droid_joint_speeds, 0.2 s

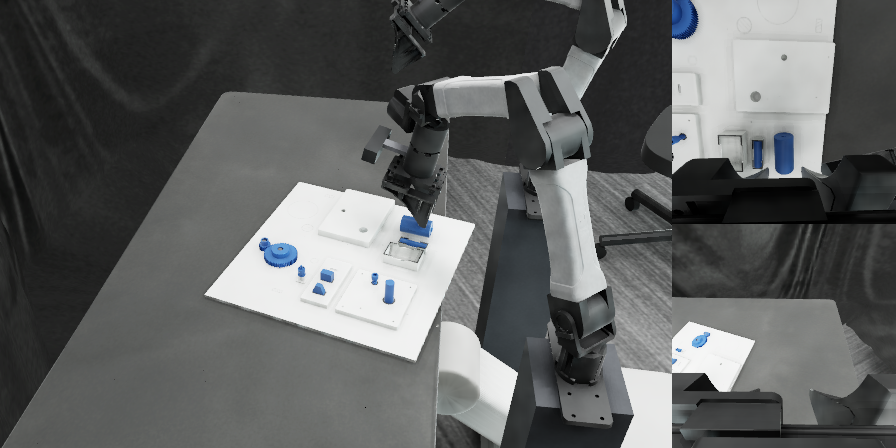R joints -28 75 76 -47 -22 -19, 318 -360 228, 74 4 -67, 2 -100 -4, 74. L joints -52 117 93 -57 -7 -37, 239 -61 55, 19 -5 -98, -24 -97 0, 49. Camera 287 999 829, 9 -79 -61, -99 -12 0

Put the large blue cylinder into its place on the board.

[0.00, 0.00, 0.00, 0.00, 0.00, 0.00, 0.00, 0.05, 0.12, 0.08, 0.04, 0.01, 0.05, 0.33]
